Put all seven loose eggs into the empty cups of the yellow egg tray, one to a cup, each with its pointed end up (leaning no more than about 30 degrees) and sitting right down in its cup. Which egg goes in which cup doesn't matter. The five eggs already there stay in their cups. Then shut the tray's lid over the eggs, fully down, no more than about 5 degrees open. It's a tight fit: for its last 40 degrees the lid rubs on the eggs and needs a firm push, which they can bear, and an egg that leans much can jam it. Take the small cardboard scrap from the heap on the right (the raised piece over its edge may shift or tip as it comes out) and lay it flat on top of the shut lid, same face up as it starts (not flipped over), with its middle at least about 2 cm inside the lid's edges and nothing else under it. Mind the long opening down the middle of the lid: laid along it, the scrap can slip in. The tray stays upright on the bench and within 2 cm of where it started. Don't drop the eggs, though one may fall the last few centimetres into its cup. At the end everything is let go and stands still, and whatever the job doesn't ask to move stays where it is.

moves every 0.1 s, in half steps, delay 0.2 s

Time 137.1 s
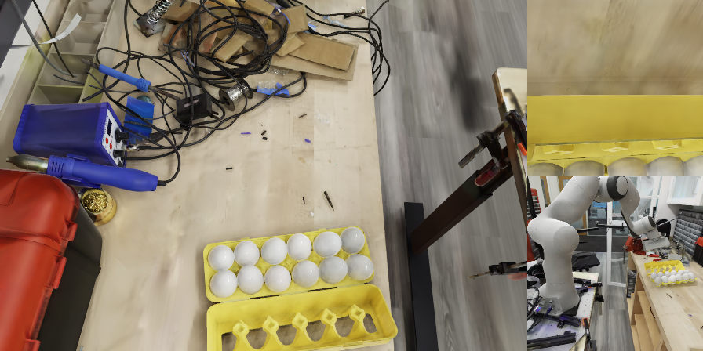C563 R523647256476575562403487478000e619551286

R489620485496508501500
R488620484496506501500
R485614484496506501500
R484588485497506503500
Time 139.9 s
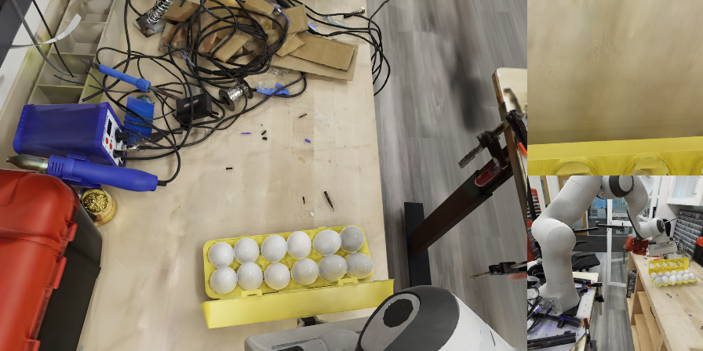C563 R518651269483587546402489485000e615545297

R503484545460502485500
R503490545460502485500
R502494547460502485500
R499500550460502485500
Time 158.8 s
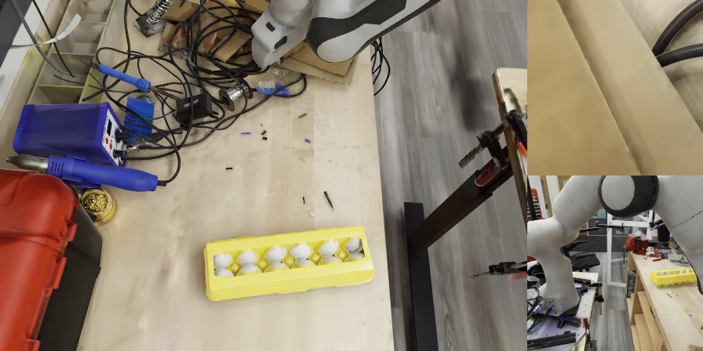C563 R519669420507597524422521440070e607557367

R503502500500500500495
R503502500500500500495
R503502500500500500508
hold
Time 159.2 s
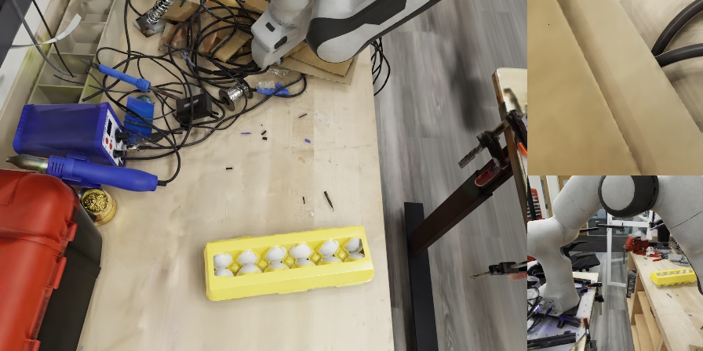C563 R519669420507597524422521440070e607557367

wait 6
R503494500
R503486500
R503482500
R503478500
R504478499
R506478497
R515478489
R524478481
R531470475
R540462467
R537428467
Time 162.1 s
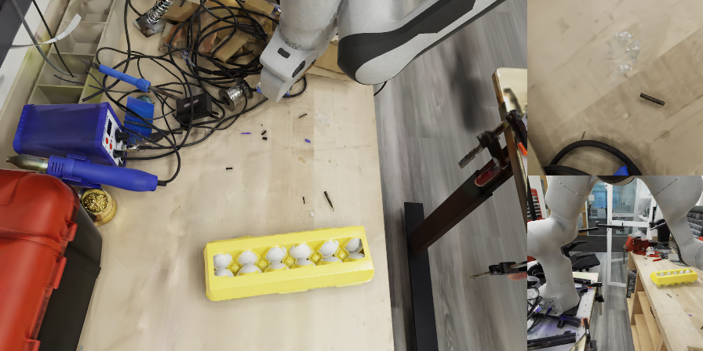C563 R520653383502598520440517422070e615537354

R515466314493446507500
R515468317494446505500
R514470318494446505500
R511472318494446505500
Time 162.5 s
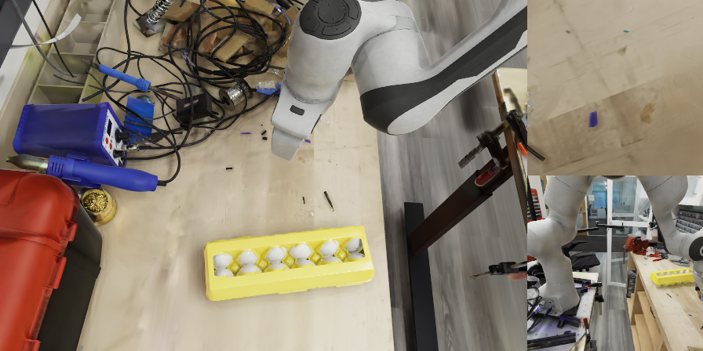C563 R519652353497599515461512409070e617534348

R508474318494446505500
R508476321496448504500
R505478323494448503500
R502484347494454503500
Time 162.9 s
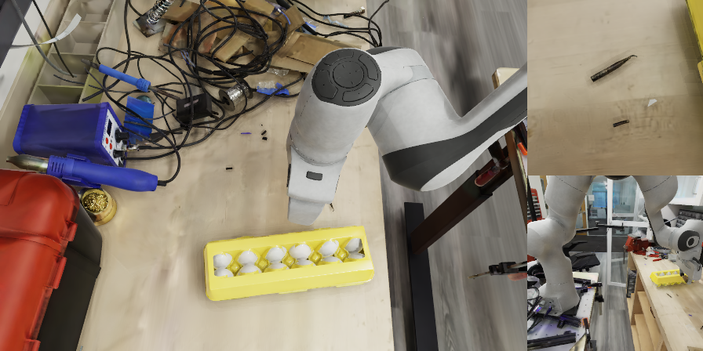C563 R519650325494599509485508401070e616533341

R497488371496460501500
R491496419499470501500
R491502454499480501500
R490518482500486503500
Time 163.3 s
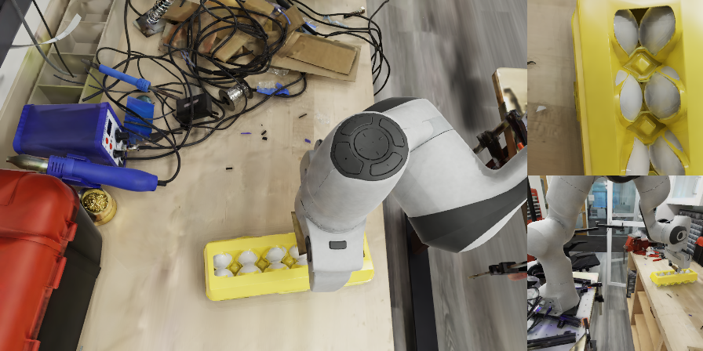C563 R520649300492600504505504400070e615534336

R493532495500490503500
R493540498500492503500
R492544497501494504500
R490532495500496506500
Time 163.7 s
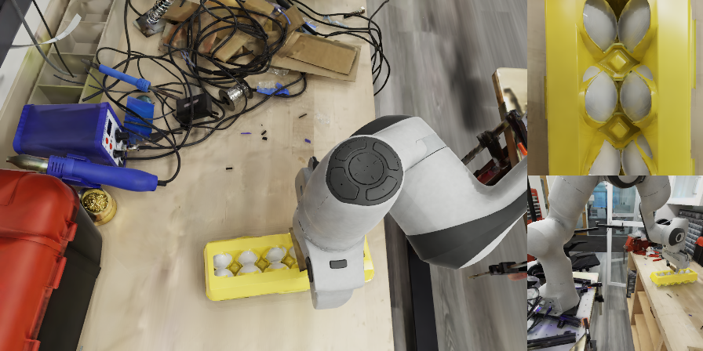C563 R520654297494600503510504401070e612536335

R490518492501496507500
R490500492501496507500
R492492494501498507500
R495494494500498506500
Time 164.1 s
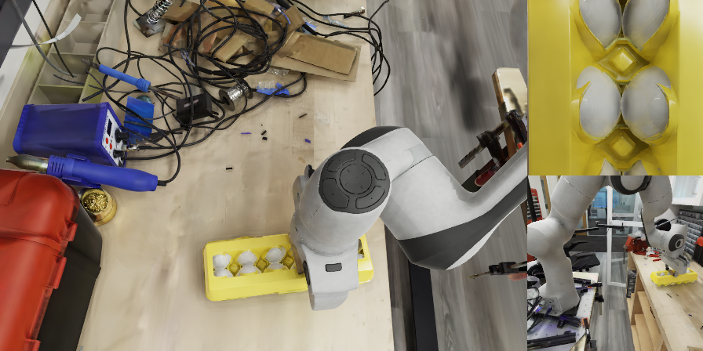C563 R520660297494600503512504401070e609540335

R495494494500498506500
R495494494500498506500
R495494494
R497494494
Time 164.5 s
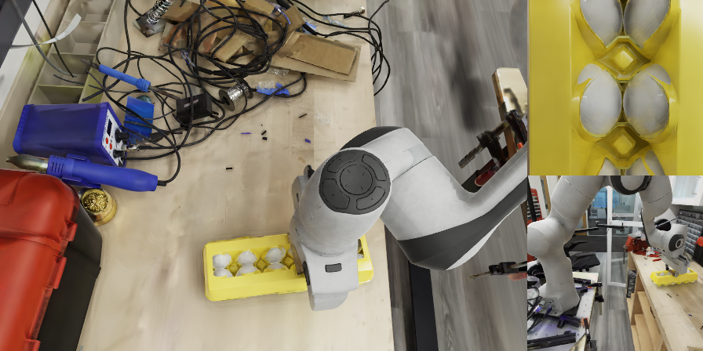C563 R520660297494600503512504401070e609540335

R500494497
R500494500
R500494503
R501494504
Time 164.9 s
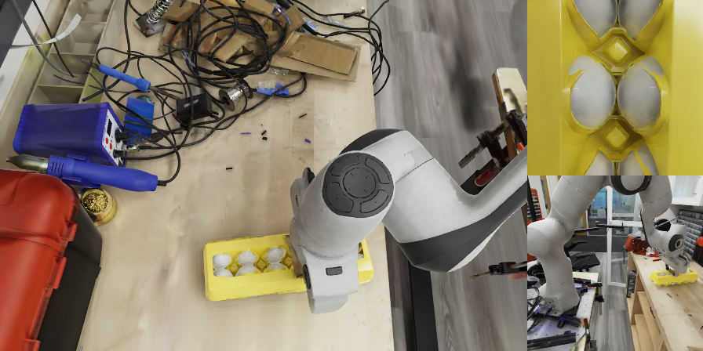C563 R519660296492600503513504401070e609540335

R501494504
R503494503
R501494501
R503494503
R503494503
R504496502
R504498502
R504500502
R506502500
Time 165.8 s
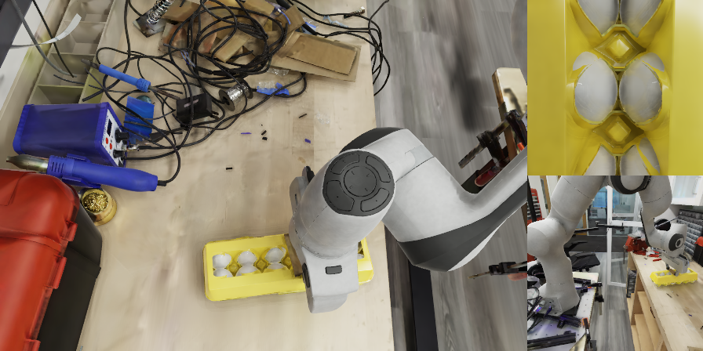C563 R518659296491600503513504401070e609540335

R506502500
R506502500
R504502502
R504500502
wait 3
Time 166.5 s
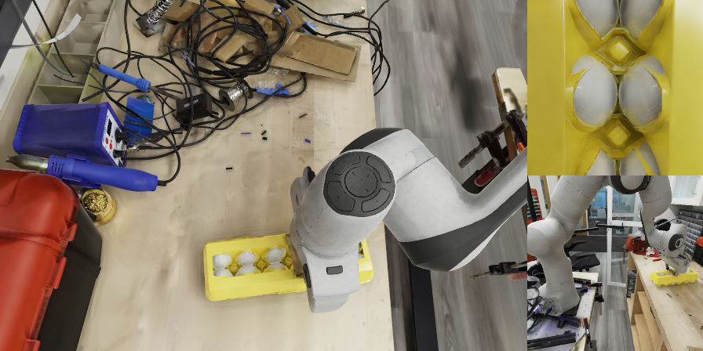C563 R519659296491600503513504401069e609540335

hold
R501498501500500500514
R501500501500500500509
R500500500500500500506
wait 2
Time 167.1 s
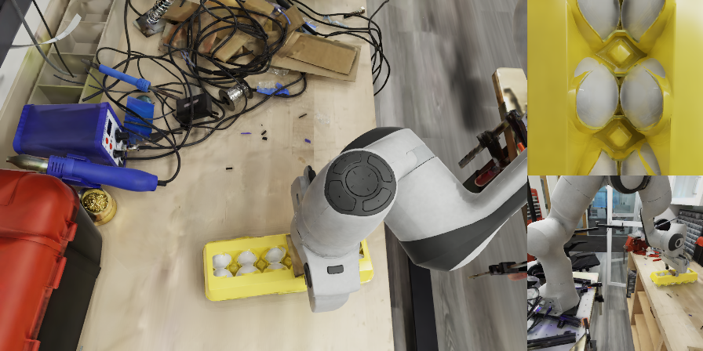C563 R519659297492600503513504401078e610539335

hold
R499492499
R499484499
R496444498
R490408498
R476380495
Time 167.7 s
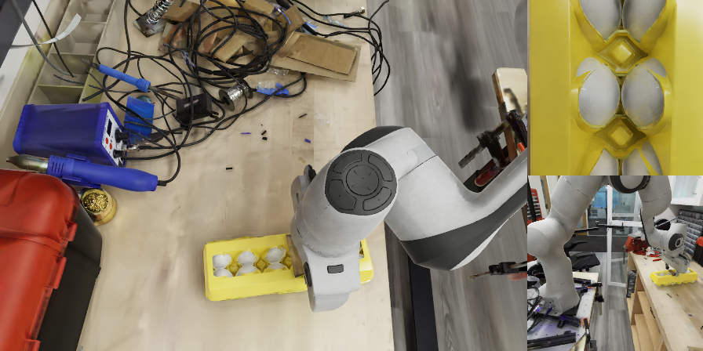C563 R519658297491600503513505401078e610539335

R465364491
R465392488
R470426487494498497500
R479470486493496495500
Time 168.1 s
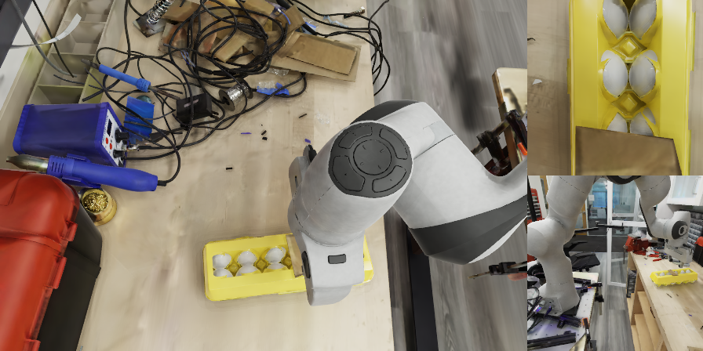C563 R516642297490599506511507401078e615533335

R485496486492496494500
R489508488490496495500
R489508485490496495500
R489508485490496495500
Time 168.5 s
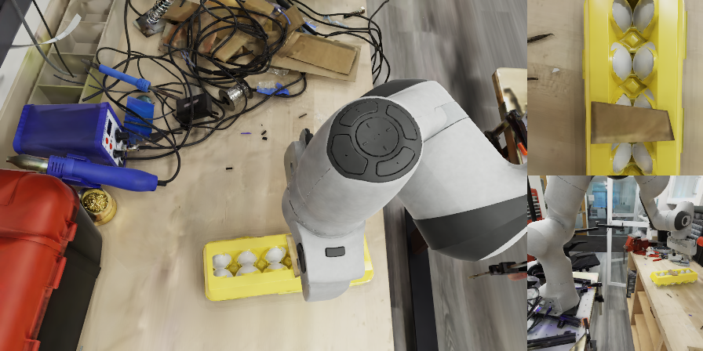C563 R514634297489599508511509401078e618531334

R489508485490496495500
R488508487490498495500
R488508489494498497500
R489506494
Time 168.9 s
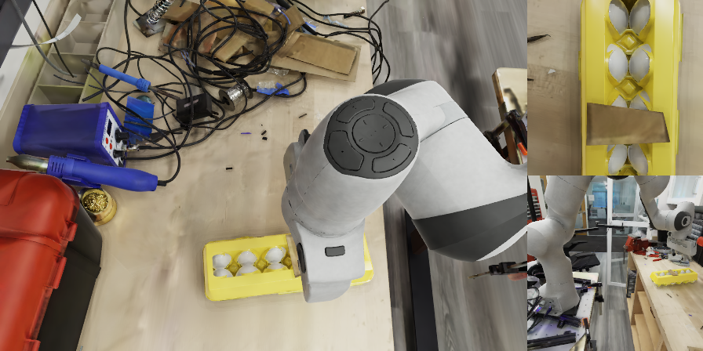C563 R514634297490599506512507401078e618531334

R494504497
hold
hold
R504496502
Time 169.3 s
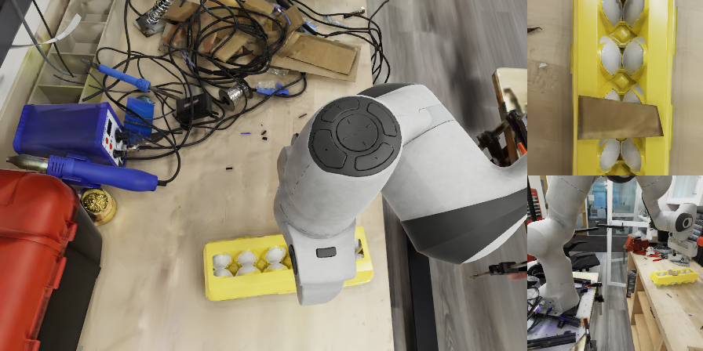C563 R513636296491600503513504401078e616533335

R504496502
R504496502
R504496502
R504496502
R504496502
R504496502
R504496502
R504496502
R504496502
R504498502
R504500502
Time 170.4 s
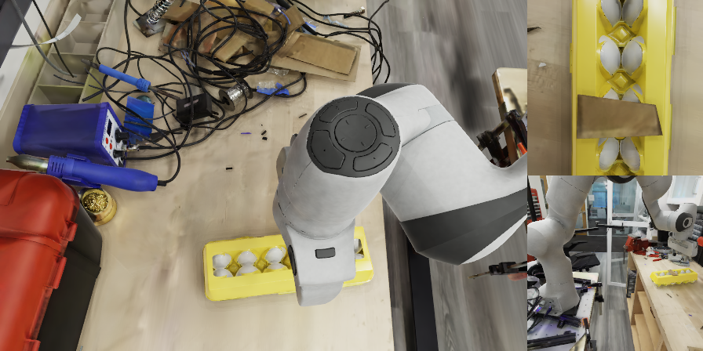C563 R512635295492600503513504401078e616533335

R504502502
R504502502
hold
hold
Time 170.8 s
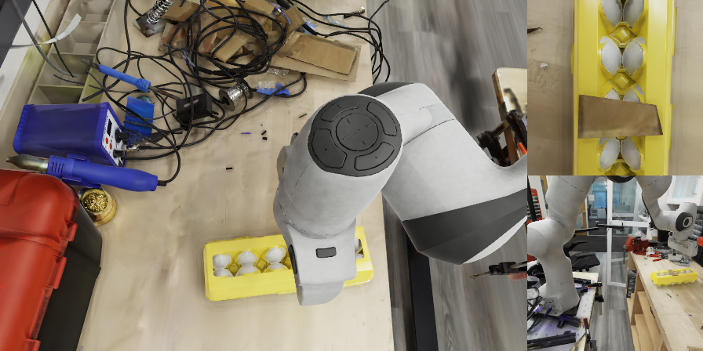C563 R512635296492600504513505401078e616533335

hold
hold
hold
hold
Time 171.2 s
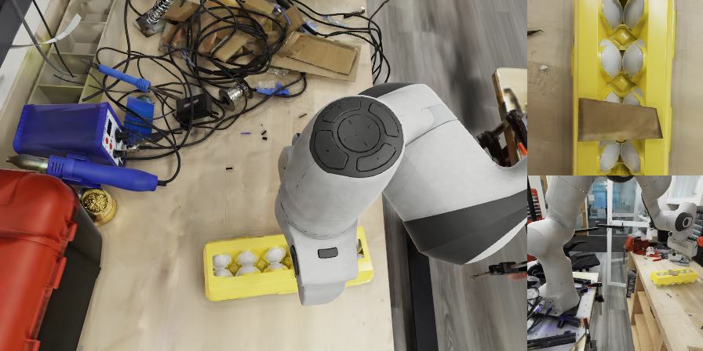C563 R513635296492600504513505401078e616532335

hold
hold
hold
hold
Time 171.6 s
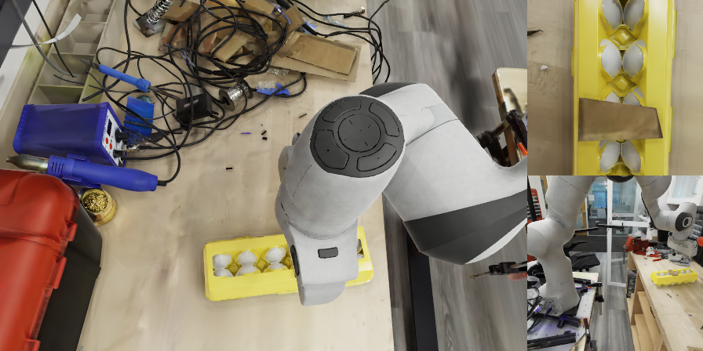C563 R513635296492600504513505401078e616532335

hold
hold
hold
hold
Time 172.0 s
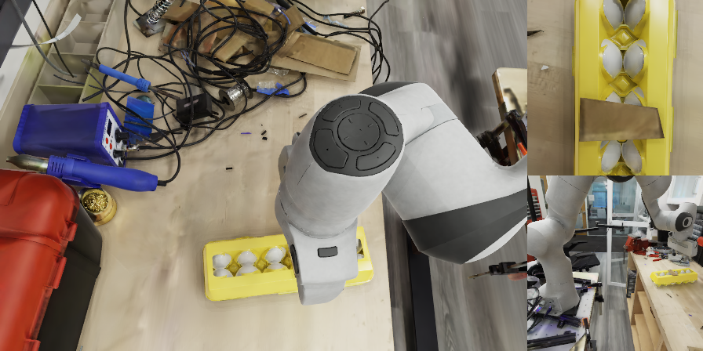C563 R513635296492600504513505401078e616532335

hold
hold
hold
hold
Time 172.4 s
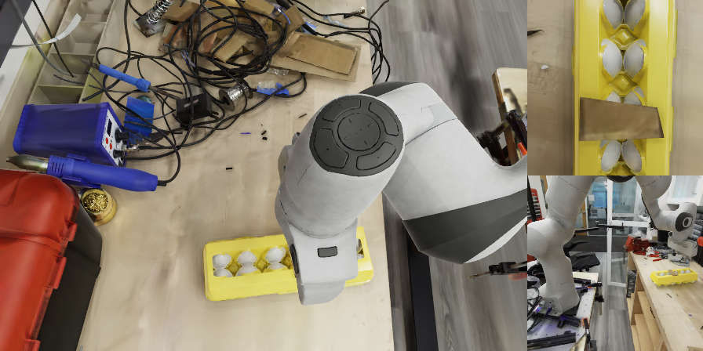C563 R513635296492600504513505401078e616532335

done
